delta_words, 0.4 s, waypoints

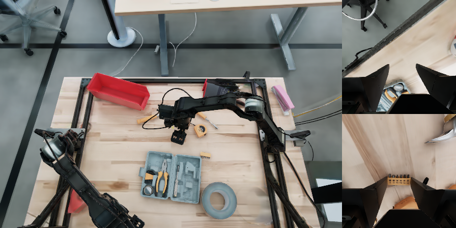R 41 1001 391, -1 100 -1, 32 2 95, 48. L -197 937 16, 0 100 0, -83 0 56, 65. Camera 1014, -1 90 43, 100 2 0

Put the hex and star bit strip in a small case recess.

R up 42 near 2 tipaway 0 close 13 L left 1 down 1 tipaway 0 close 1
